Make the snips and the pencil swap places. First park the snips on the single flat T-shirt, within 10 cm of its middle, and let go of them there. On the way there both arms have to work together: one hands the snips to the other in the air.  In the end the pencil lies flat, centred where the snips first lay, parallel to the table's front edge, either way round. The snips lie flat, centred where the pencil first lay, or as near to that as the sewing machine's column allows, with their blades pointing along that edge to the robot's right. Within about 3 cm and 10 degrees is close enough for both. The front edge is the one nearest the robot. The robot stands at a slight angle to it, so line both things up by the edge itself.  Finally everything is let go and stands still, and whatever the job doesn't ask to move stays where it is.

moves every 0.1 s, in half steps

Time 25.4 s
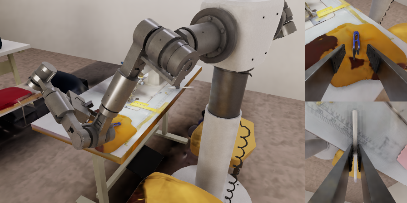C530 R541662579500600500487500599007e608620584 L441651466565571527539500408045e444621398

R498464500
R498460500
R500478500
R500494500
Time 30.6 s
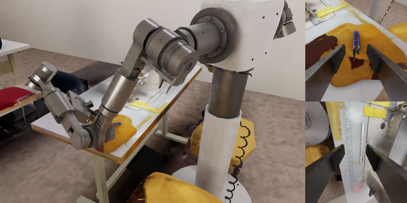C530 R516648543469594516416465541046e591618568 L442651466565571527539500408045e445622397

L549548517e542534496
L557552516500498500500e550538495
L528526506e528520496
L504506501
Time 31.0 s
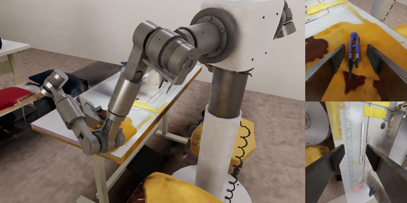C530 R516648543469594516416465541046e591618568 L450658469565571528540499408045e452627397

hold
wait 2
L500502502500500500495
L499504502500500500495
L498504500
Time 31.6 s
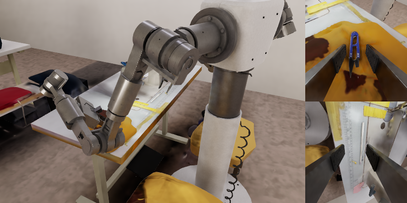C530 R516648543469594516416465541046e591618568 L450659469565571528540500408041e452627397

L498504500
L498504500
hold
L498504500
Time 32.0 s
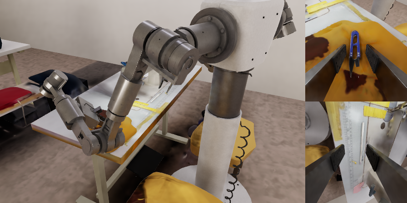C530 R516648543469594516416465541046e591618568 L450659469565571528540500408041e452627397

L500506500
L500500500
L500500500
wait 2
L500498500
L500494500
L500496500500500500460
